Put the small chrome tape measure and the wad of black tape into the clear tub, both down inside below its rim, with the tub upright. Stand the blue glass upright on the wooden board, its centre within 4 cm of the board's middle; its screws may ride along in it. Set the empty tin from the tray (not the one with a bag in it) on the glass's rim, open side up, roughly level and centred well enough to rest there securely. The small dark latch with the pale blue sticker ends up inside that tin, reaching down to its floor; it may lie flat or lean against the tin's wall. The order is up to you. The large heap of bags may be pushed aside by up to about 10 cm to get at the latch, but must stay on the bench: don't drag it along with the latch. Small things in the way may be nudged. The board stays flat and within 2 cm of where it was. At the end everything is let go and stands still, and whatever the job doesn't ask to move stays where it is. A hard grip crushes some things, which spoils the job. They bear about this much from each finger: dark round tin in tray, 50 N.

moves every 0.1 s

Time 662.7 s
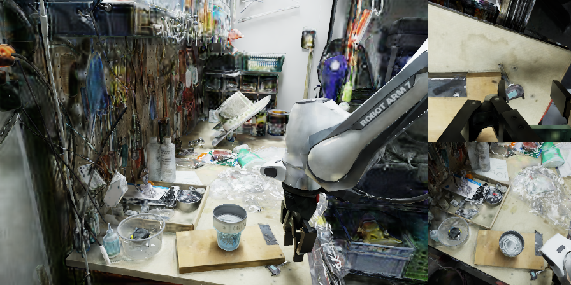C519 R545610386498600498513498401055e618474326

R500510508502496498500
R499508509503497498500
R498506509503498498500
R498504509503499499500
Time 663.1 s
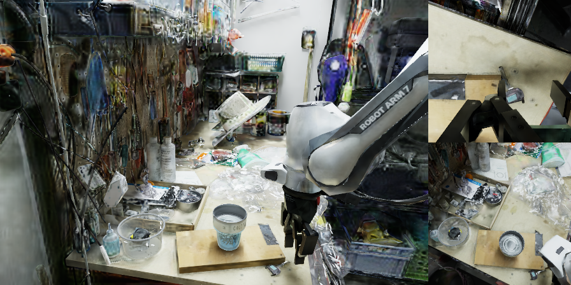C519 R546611386499600498515498401055e617474327

R497504508
R497504508
R498504506
R497503504
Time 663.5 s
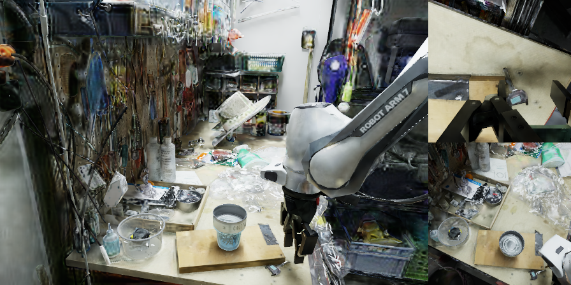C519 R546612388499600500516500401055e616474328

R497501503
R497500502
R497499502
R498498501
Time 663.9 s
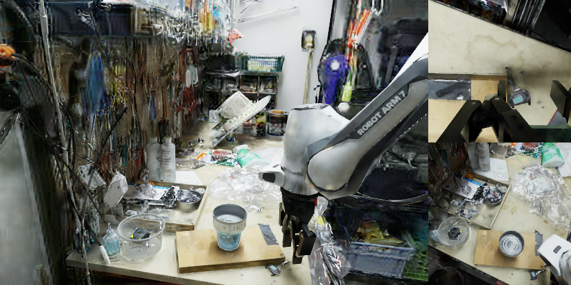C519 R545613388500600501516501401055e615474328

hold
hold
hold
R502500499
R502500499
R502500499
R502500499
R502500499
R502500499
R502500499
R501500499
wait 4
